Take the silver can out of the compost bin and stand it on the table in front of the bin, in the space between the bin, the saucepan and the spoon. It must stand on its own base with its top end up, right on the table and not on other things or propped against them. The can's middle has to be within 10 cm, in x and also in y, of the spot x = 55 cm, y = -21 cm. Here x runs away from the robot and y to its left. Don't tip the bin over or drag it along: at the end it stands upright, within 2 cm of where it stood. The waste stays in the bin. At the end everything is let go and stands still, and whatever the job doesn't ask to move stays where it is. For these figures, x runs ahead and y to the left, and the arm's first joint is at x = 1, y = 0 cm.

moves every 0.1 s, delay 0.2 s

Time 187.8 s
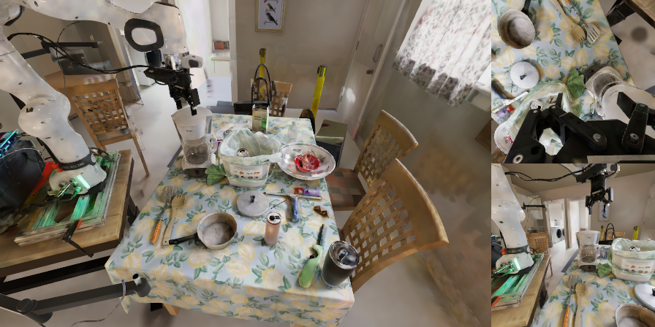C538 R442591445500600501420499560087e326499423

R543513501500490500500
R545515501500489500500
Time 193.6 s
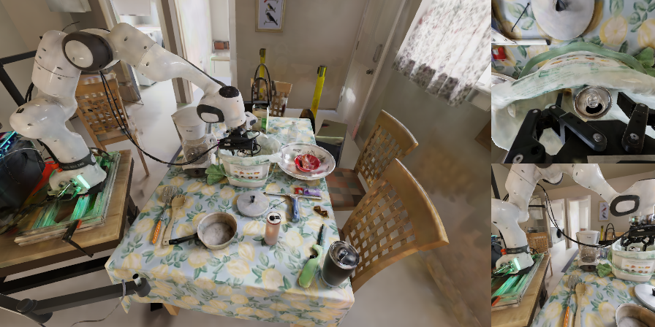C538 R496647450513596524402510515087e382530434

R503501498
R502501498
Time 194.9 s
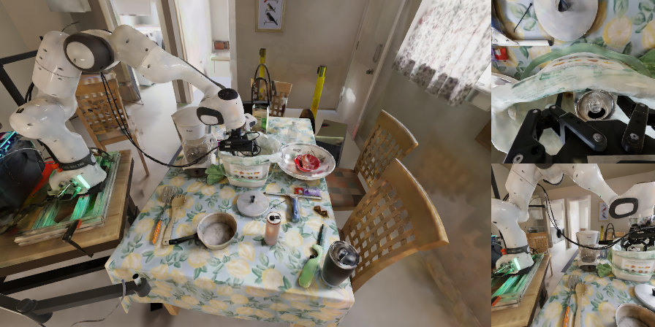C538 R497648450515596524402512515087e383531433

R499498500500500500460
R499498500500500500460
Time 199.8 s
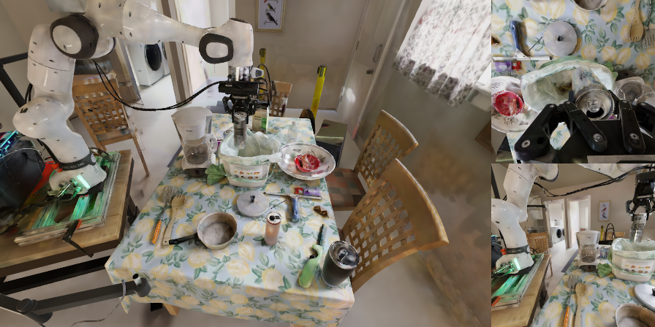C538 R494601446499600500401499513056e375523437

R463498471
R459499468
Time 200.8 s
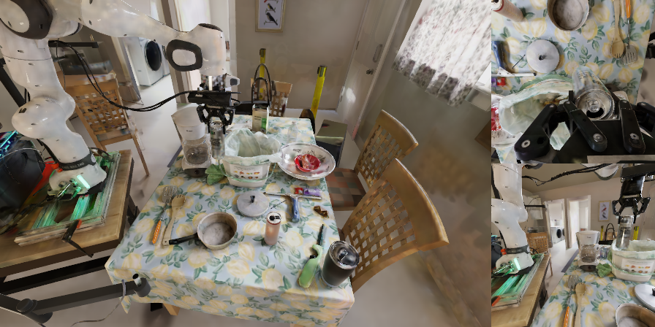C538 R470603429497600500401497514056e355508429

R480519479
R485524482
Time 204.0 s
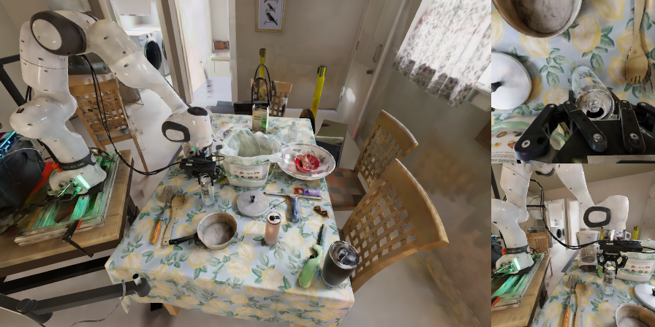C538 R455664420498600499401498512056e372519430

R515503495
R513503495
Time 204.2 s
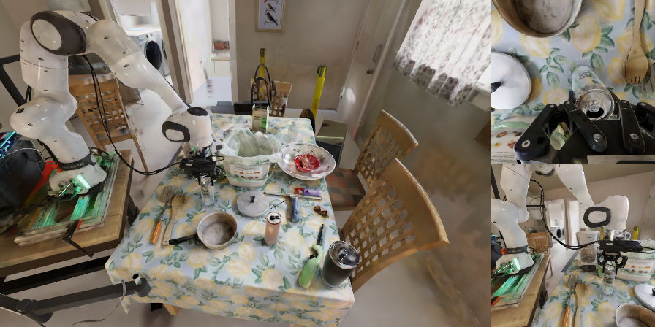C538 R455664420498600499401498512056e372519430

R509503497
R505502499
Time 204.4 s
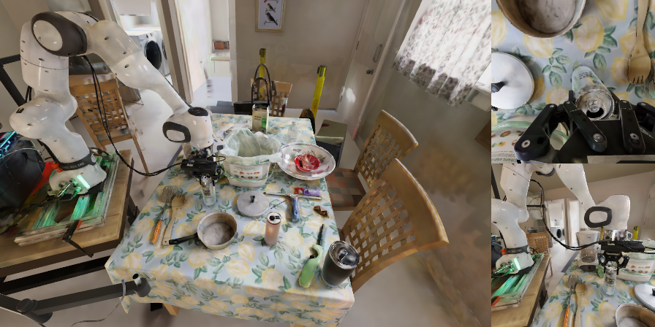C538 R457664420499600500401499513056e373520430

R502501501
hold
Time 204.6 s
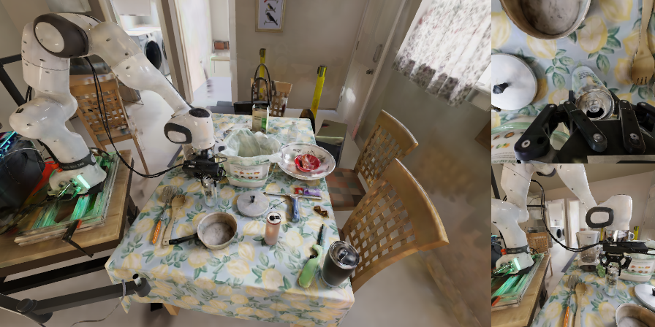C538 R458665419499600500401499513056e374520429

hold
R498499500
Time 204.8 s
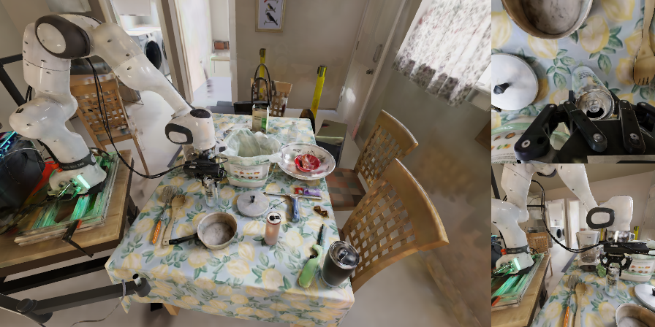C538 R459665419499600500401499513056e374521429

R498499500
R498499500
R498499500
R498499500
R498499500
R498499500
R498499500499500500532
R498499500499500500532
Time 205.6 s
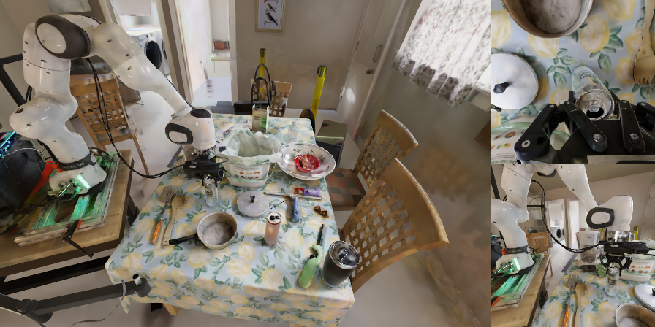C538 R459665419499600500401499513056e374521429

R498499500499500500532
R498499500499500500524
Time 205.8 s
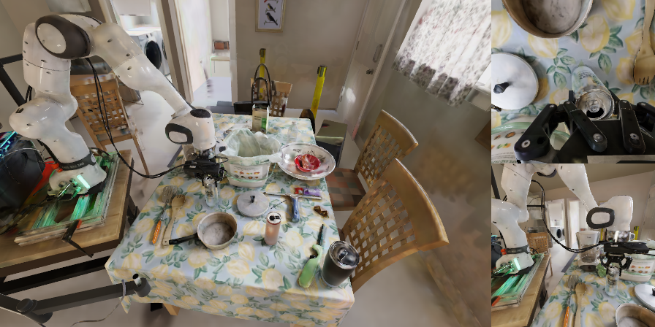C538 R459665419499600500401499513060e374521429

R498499500499500500514
R498499500499500500505
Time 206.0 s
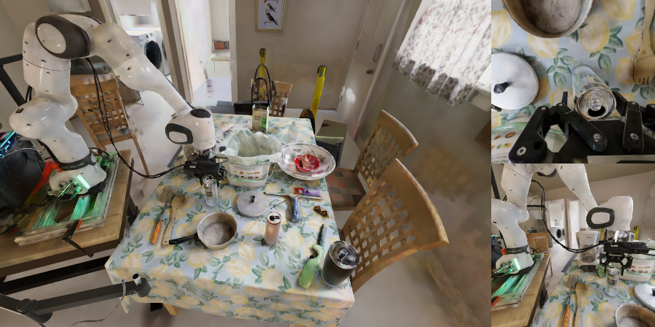C538 R459665419499600500401499513078e374521429

R499499499
R499498498
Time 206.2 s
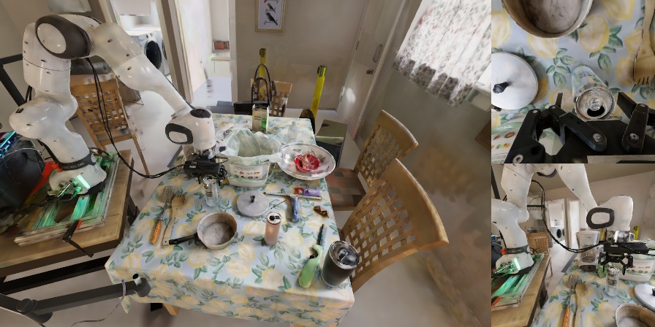C538 R459665419499600500401499512088e374521430

R500498498
R500498498
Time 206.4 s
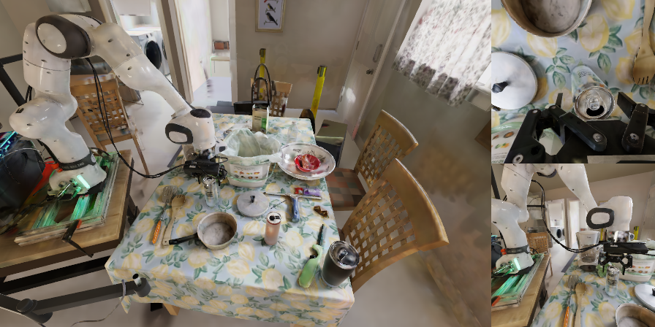C538 R459666420499600500401499512088e374521430

hold
hold
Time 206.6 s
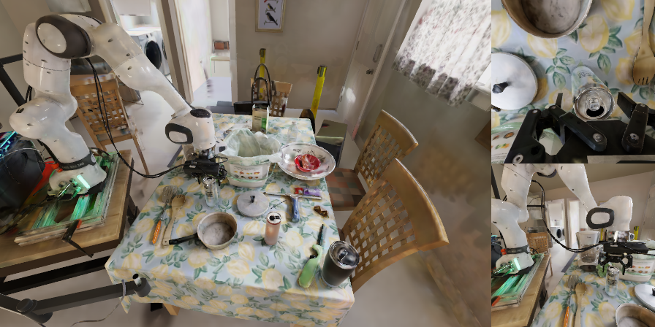C538 R459665419499600500401499512088e374521430

hold
R500487500
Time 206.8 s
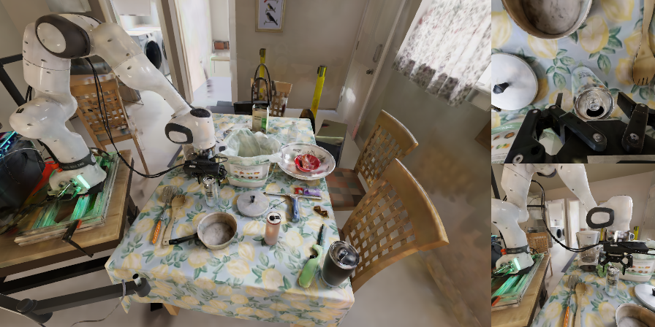C538 R459665419499600499401499512088e374521430

R500475500
R499459501
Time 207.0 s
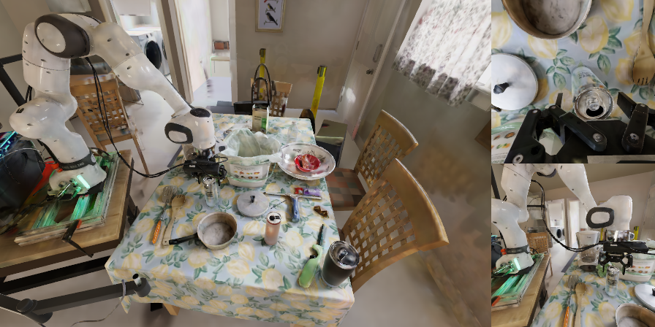C538 R459665419499600499401499512088e374521430

R497447501
R495438502
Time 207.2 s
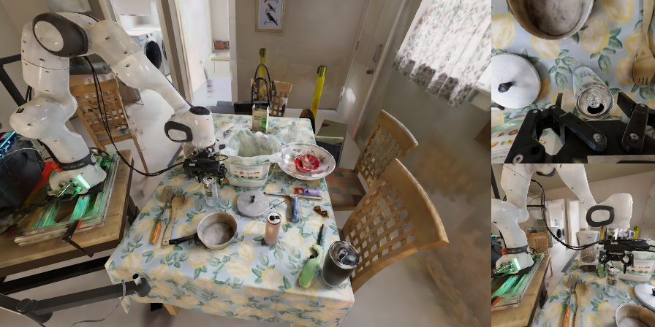C538 R460662419501600499401501512088e372519430

R494433502
R493452501
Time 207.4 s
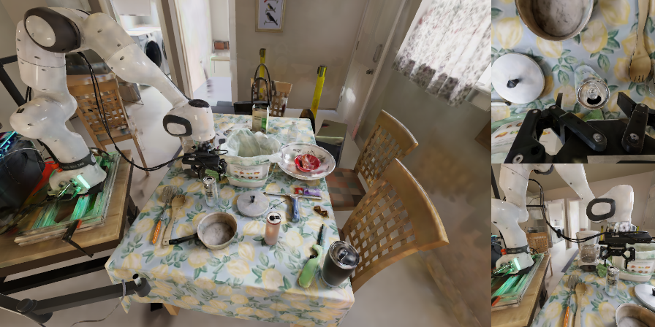C538 R460657419501600498401501512088e369517430

R493472501
R493491501
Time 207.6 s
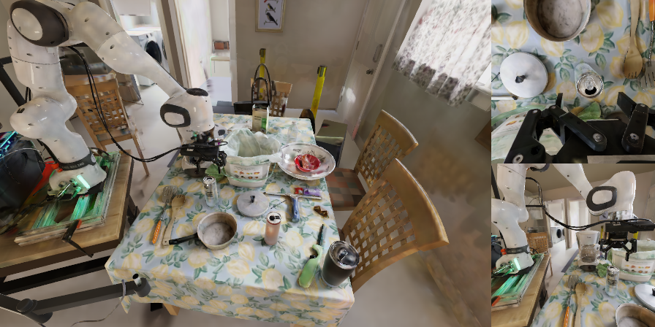C538 R461645419501600499401502512088e363512429

R494502501500500503500
R496505501500500503500
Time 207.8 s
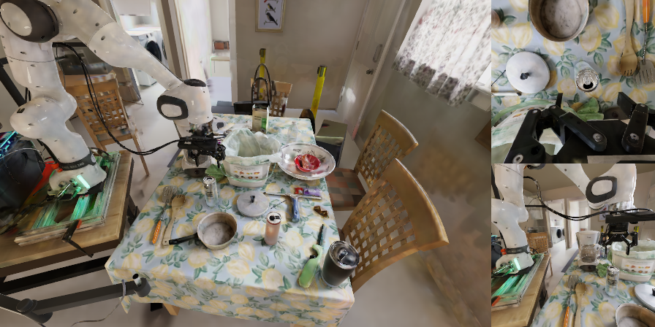C538 R460639419502600499401502513088e359510428

R499503500
R502501500
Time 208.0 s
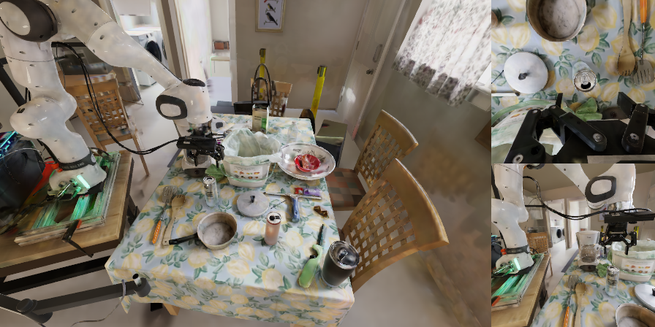C538 R459640419501600499401501513088e359510428

R503500499
R504500499
